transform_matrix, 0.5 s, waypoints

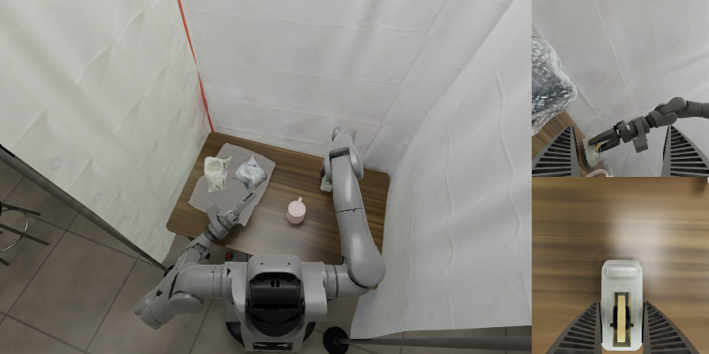R 581 -285 51, 11 -2 -99, 24 97 1, 56. L 432 85 152, 66 -71 23, -45 -14 88, 119. Camera -136 22 1375, 48 0 -88, 1 -100 0
right matrix: -0.965 0.240 0.106 0.581 0.239 0.971 -0.021 -0.285 -0.108 0.005 -0.994 0.051; gripper: 0.056
left matrix: 0.598 -0.448 0.665 0.432 0.690 -0.135 -0.711 0.085 0.408 0.884 0.228 0.152; gripper: 0.119

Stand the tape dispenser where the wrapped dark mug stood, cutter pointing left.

right matrix: -0.652 0.754 0.082 0.559 0.749 0.657 -0.087 -0.398 -0.120 0.004 -0.993 0.092; gripper: 0.015
left matrix: 0.597 -0.448 0.666 0.432 0.691 -0.134 -0.710 0.085 0.407 0.884 0.229 0.152; gripper: 0.120
